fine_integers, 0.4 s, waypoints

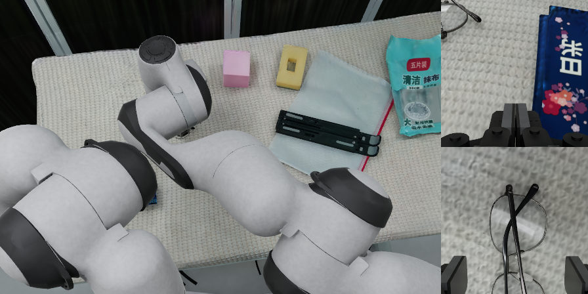R 544 216 74, 0 0 -100, -91 -41 0, 59. L 420 424 67, 10 -76 -64, -99 -13 0, 1. Camera 44 170 1180, 35 -5 -93, -14 -99 0
54408,21591,7422,26391,-17015,21,5852,41981,42394,6663,18254,-16067,8472,117

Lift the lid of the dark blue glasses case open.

53316,21775,7447,28496,-14831,553,512,41244,41561,7196,19262,-17309,7737,4117
